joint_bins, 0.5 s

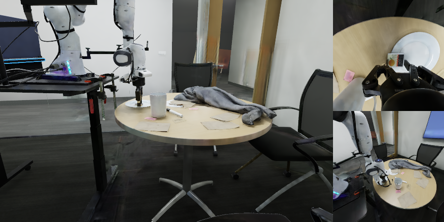R joints -10 46 1 -140 -5 186 -9, 405 -49 29, -1 3 -100, -6 100 3, 60. Camera 618 -1175 332, -4 95 -29, 100 4 0

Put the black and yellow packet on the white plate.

128 128 128 128 126 128 129 60
